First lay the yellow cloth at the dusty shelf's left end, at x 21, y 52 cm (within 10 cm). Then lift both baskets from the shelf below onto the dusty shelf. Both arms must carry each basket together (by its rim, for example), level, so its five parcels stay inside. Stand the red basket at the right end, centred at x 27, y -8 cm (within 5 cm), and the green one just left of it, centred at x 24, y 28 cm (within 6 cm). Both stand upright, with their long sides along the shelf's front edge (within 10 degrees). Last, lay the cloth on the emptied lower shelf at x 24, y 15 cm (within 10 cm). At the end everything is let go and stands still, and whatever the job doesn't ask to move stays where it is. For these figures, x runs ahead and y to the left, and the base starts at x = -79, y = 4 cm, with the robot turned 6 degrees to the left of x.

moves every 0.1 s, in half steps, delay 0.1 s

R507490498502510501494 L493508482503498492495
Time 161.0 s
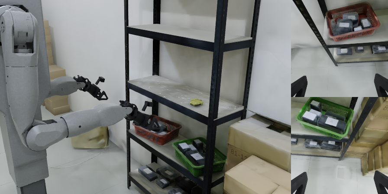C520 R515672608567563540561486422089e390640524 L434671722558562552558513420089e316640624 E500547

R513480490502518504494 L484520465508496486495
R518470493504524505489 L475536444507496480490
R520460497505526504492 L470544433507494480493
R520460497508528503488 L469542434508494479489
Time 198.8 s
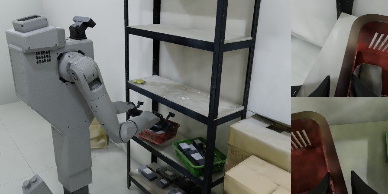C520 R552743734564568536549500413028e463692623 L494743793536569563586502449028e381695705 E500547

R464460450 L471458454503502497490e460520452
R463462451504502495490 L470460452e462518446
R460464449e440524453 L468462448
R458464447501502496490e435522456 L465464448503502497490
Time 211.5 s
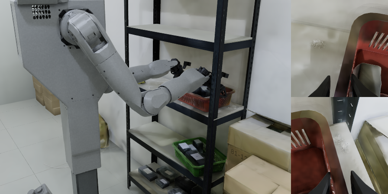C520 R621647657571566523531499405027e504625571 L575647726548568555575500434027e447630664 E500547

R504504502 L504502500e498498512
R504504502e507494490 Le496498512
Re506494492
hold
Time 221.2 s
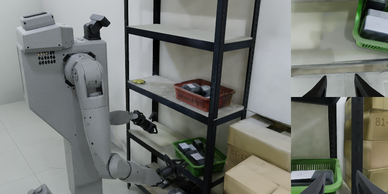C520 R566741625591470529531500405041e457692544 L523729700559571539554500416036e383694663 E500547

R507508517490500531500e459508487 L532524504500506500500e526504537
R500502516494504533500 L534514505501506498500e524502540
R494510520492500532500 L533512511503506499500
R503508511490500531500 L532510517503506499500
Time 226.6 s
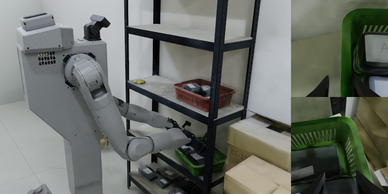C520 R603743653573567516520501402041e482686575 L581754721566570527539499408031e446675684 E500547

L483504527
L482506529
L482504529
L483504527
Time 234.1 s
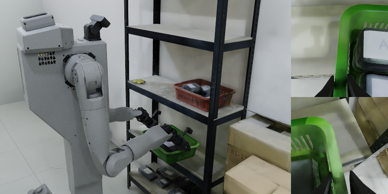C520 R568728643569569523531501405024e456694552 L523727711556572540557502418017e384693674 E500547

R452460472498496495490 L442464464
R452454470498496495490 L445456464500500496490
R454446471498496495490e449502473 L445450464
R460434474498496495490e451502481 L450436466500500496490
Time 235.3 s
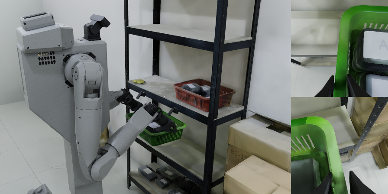C520 R548688635568568527535502406023e443691546 L500688701557570542559501419017e369690665 E500547

R511434492498500495490 L505436491499500502490
R509410496498500495490 L503412495501502494490
R511430497499500493490 L505428496500500500490
R511406497498502492490 L505410496501502494490
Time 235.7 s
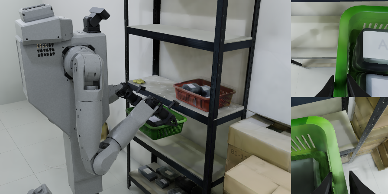C520 R548679634567569527535502406023e446682544 L500678700557571542559500419017e369680666 E500547

R512428495498502492490e501436498 L505428496499500502490
R511406497499502493490 L505410496501502494490
R514428496499502493490 L505428496502500496490
R509450496499500493490 L505450496501500503490
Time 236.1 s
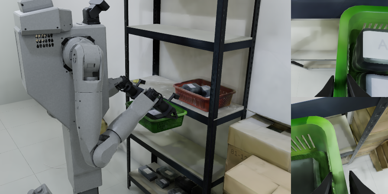C520 R548668634568569526535502406023e446672544 L500668700557570542559500419017e369670666 E500547

R512428495498502495490 L505430496501500498490
R512436490497502494490e485436508 L504440493499500502490
R510404498499502493490e495436518 L505410496501502494490
R507430499501502494490 L505428496500500500490
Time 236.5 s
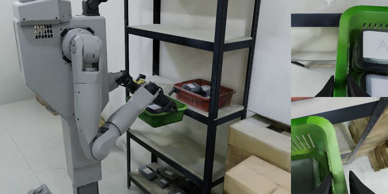C520 R548660634567570526535501406023e446662544 L500660700556571542559501419017e369661666 E500547

R512406495499502493490 L505410496501502494490
R514426494500502491490e503432495 L506428494500500500490
R514414496498500492490 L505418496500502496490
R511438497499500493490 L505438496499500502490
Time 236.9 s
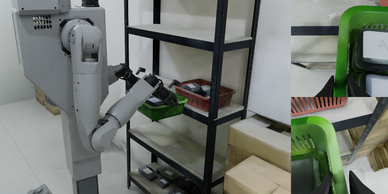C520 R548650634567569526535502406023e445652544 L500649701557571542559501419017e369651666 E500547

R509424496499502493490e491436509 L506426494
R513440493499502493490e489456512 L505442496
R508456498499502493490 L503460495
R508474498499502493490e504494502 L503478495e499494502
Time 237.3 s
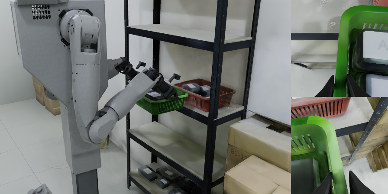C520 R548643634567569526535502406023e444644545 L500641701556572542559501419017e369642666 E500547

R510480494499502493490e511510501 L504488493e499508502
R513482493499502493490e510516503 L504490493e500514504
R513480493499502493490e507520508 L503490495e500518504
R509484496499502493490e506522510 L502492496e499520506
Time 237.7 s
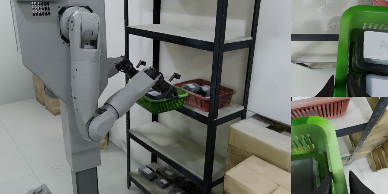C520 R548642634568569526535501406023e444641544 L500640700556572542559501420017e370640665 E500547

R508488498e506522510 L502494496e499520506
R506490497e505522512 L502496496e499520506
R505492498e504524514 L500498496e499520506
R505492498e504524514 L500498496e499520506
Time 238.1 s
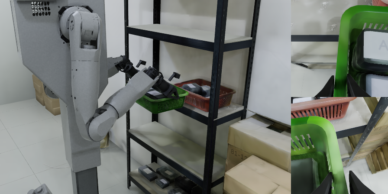C520 R548641634569568526535500406023e444641544 L501640700556571542560501420017e369640666 E500547

R505492498e504524514 L500498496e499520506
R505492498e504524514 L502498496e499522506
R505492498e504524514 L502498496e499522506
R505494498e504524514 L502498496e499522506
R505492498e504524514 L500498496e499522506
R505492498e504524514 L500498496e499520506
R505492498e504524514 L502498496e499522506
R505492498e504524514 L502498496e499522506
R505494498 L502498496 B500504504
R504494497 L500498496 B500509509
R505492498 L500498496 B500513512
R504494500 L502498496 B500517514
R503494499 B500519515
R503494499 B500519515
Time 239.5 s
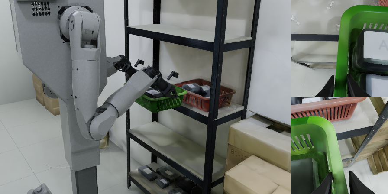C520 R546641640568568528538500407023e444641547 L496640705555571544562500421017e366640667 E500547

R503494499 B500520515
R504494500 B501520515
R504494500 B501520515
R503494499 B501520515
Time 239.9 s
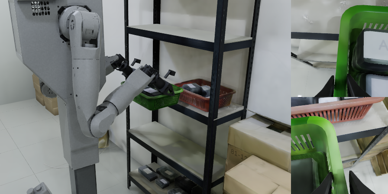C520 R542641649567568530541500409023e443641553 L491640712554571545564500423017e362640670 E500547

R503494499 B501519515
R504494500 B501519515
R503494499 B501519514
R503494499 B501519514
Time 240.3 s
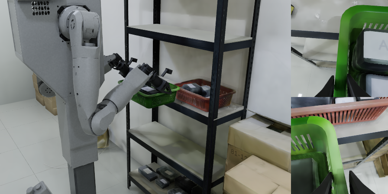C520 R539641657566568532544500410023e442641558 L485640719552571547567500425017e358640672 E500547

R504494501 B501520515
R503494499 B501520515
R503494499 B501520515
R503494499 B501520515
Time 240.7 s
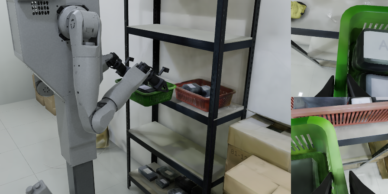C520 R535641665565568534546500411023e442641563 L479640725551571549569500427017e353640675 E500547

R503494500 B501520515
R503496500 B501519515
R503494500 B501519515
R503494500 B501519515
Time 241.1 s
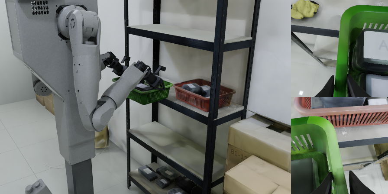C520 R530641673564567536549500413023e441641568 L473639732549571550571500430017e349640677 E500547

R503496500 B501519515
R503494500 B501520515
R503494500 B501520514
R503496500 B501520515
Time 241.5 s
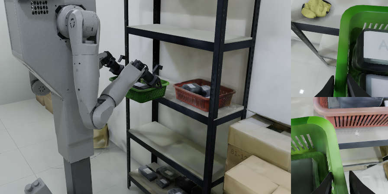C520 R526641681563567538552500414023e439641573 L467639738548571552573500432017e344640679 E500547

R503496500 B501520515
R503494500 B500519515
R503496500 B500519515
R503496500 B500519515
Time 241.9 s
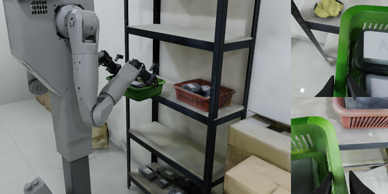C520 R521641689562567540554500416023e438641578 L460639744546571553575500434017e340640682 E500547

R503496500 B500515510
R503496500 B500510506
R503494500 B500506502
R503494500
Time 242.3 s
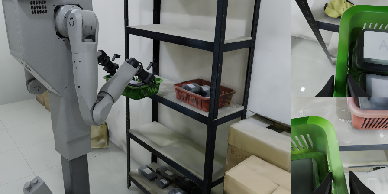C520 R518641694561567541556500417023e437641582 L457639748545571554577501436017e337640683 E500547

R503496500
R503496500
R503496500
R510496506500506500490 L516500515500506500490
R518496513500510500490 L533500532500510500490
R523494523501514501490 L548498545500516500490
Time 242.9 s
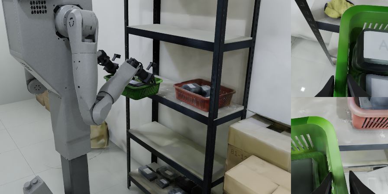C520 R519642695562568539554499416023e436642586 L459640750546572552575500434017e338639689 E500547

R526490528503514500490e465504579 L553494552503516500490
R530490529503514500490e463502585 L554494553503514500490
R530496532501512501490 L554496553500512500490
R535498536501510501490 L554496550500510500490
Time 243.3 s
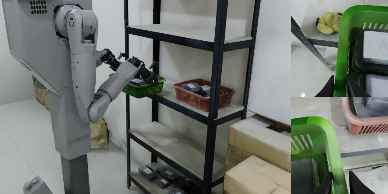C520 R524642699565568534546500411023e432642598 L469640760551571548568501427017e343638705 E500547

R542492537501508499490e506494569 L558496549501508499490
R551490539501506499490e512494572 L561496546501506499490
R552492544 L559496544e544478565
R557492545 L558496546500502500490e545476567
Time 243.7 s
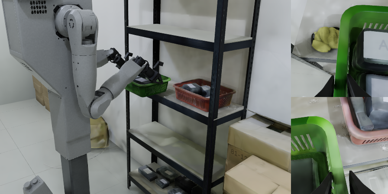C520 R532642706567568531542500409023e434642609 L480641769552571547566502425017e351635717 E500547

R562490544 L562492544
R562490547e545486555 L561490546
R564492546501502499490e543484557 L564492543
R561492543 L564494543499504499490e549468556
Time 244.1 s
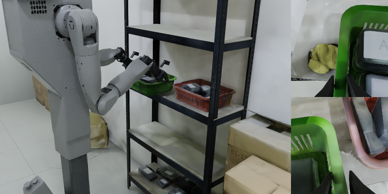C520 R544642714567568531542500409023e442640618 L491641777552571547566501424017e361631726 E500547

R562490544 L562494544e546462562
R564488546 L562490544
R564488546 L564486546
R566488543 L565490541
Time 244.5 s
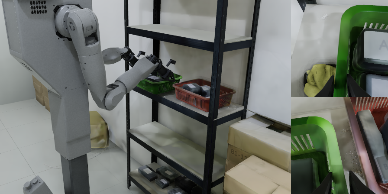C520 R554643723567568530541500409023e451636627 L502642786553571546565501424017e370625735 E500547

R565490541 L565492538e554460545
R565492541 L565494538e551454548
R565492544 L564492543
R562494541 L559492542
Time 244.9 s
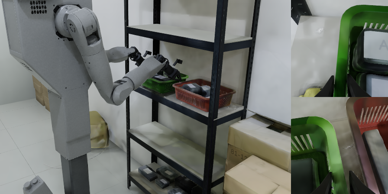C520 R565644730567568530541500409023e460632633 L513643793553571546565501424017e380619742 E500547

R556494533 L553496531
R547496523 L545498521e537466525
R534504516 L533506514e523470526
R523508513 L523506513
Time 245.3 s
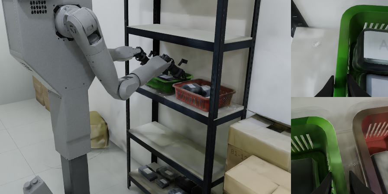C520 R574646735568567530541500409023e467628637 L522645798553571546565501424017e388615745 E500547

R518508510 L516504512
R517506505e525490496 L513506506
R514502502e524490494 L513502501e505484515
R511498502 L511502499e501482517
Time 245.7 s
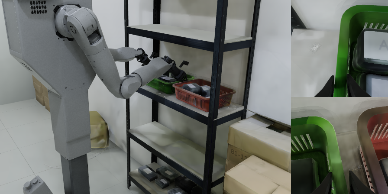C520 R575649737568567530541499409023e470627638 L523648800553571547565501424017e389612747 E500547

R507506501 L507502501
R503510503 L503506503
R503514503 L501510501
R501512501 L500508500
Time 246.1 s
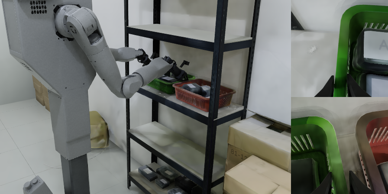C520 R576648737569566530540499409023e471626637 L525648800554570546565500424017e390611748 E500547

R500510500 L499504499e498492506
R500510500 L499504499
R500510500
R500510500
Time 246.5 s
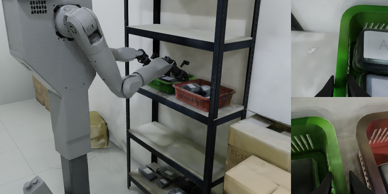C520 R576648737569566530541499409023e471626638 L525648800554570547565501424017e390610749 E500547

R500510500
R500510500
R500510500
R500510500
R500510500
R500510500
R500510500
R500510500
R500510500502500504514 L499500499500502500514
R499510499502500504511 L500500497500502500511
R499510499502500504510 L500500500500500500510
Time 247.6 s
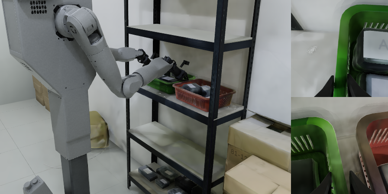C520 R578647737572563529537501407032e471626638 L524649799554571545564501423026e390610749 E500547

R490518499496494507500 L500494506
R492516501498496506500 L500494506
R493512499 L500494506
R493482499 L498470506
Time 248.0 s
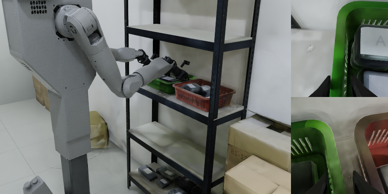C520 R577649737569566529539500408033e471626638 L525649799554571545564500423026e389610749 E500547

R493454496 L496446502
R485436492 L488432492
R474436493 L484428488
R479462500 L487456494e483488517
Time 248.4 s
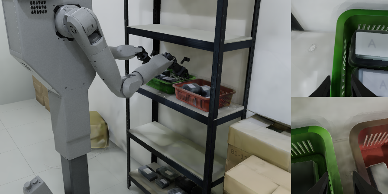C520 R576638735570566529539500408033e471626638 L523639797555571545564500423027e388610750 E500547

R486496501 L493486499e491488513
R494510498 L496500504
R496508496 L498494509
R496506499 L498492509
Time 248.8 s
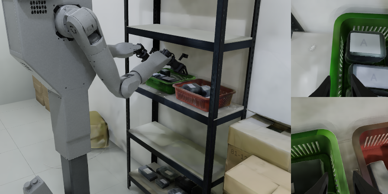C520 R573637736569566530540501408033e469627639 L522638795555571544563499422027e386609751 E500547

L499490510
L499492507
L499496504
L500496503
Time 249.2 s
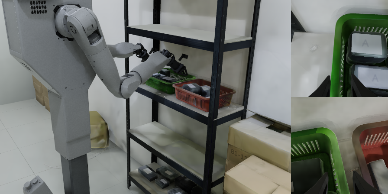C520 R573637736569566530540501408033e468627638 L522638796555571544563500423027e385609751 E500547

L500496503
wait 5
R483498480501498499500 L480498490501496499500
R465496458501496496500 L461498481501490499500
R452502442501496496500 L447502472501488499500
R452510436500496497500 L444514464501490499500
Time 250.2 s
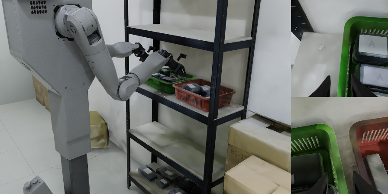C520 R568636730570564532541501409033e464631632 L516636796552569550569501428027e381612750 E500547

R450508439501496496500 L445512462500490497500
R448502441501496496500 L443510465500490497500
R450500439501494496500 L444504469501488499505
R450500442501494496500 L444504469501488499505
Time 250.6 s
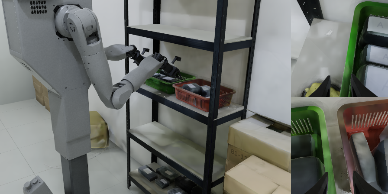C520 R559637718570562534543501410033e457637619 L505637790548567556575501434028e373618745 E500547

R451500441501494496505 L447504466500488497505
R451502441501496496505 L445510462501488499500
R450502442501494496500 L447522442499488499500e500594334
R447502442502494494500 L438526434497488497500e493582333
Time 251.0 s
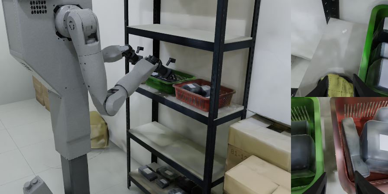C520 R549638707571560537546501411037e450640605 L496635789545564562580501440032e369628731 E500547

R450502439502494494500 L430524441499486499500e486568344
R451504438501496496500 L429520451499484499500e483552359
R459512437501496496500 L442524454500488497500e479536388
R464518438502496494500 L459532459500492497500
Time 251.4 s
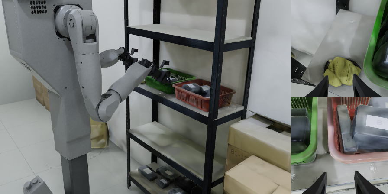C520 R540639697571557541549501413037e443641589 L484637783539562568586501449032e367637710 E500547

R473530434502496494500 L481540467
R480538432501496493500 L487536488501498499500e487508457
R492526455 L491520498e502508456
R493522462500498497500 L495526493
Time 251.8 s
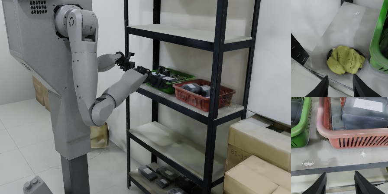C520 R535646684572554543551500414037e438639574 L479642781538560571588502452032e364640701 E500547

R497514468504498496500 L507532480497504497500
R495516466504498496500e502480443 L501528490e499504467
R494520471e506484454 L494518498e506504463
R497512479500498497500 L497516495500498500500
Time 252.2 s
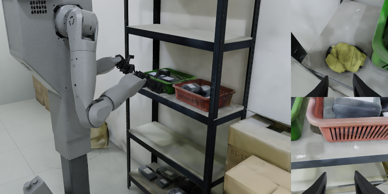C520 R535649679573552545552500415037e437637565 L479647781538559571587501451032e364641696 E500547

R499506483 L509518481
R498508485 L504514490
R495510485500498497500 L500512497e508502470
R498506487 L500510497e512502465
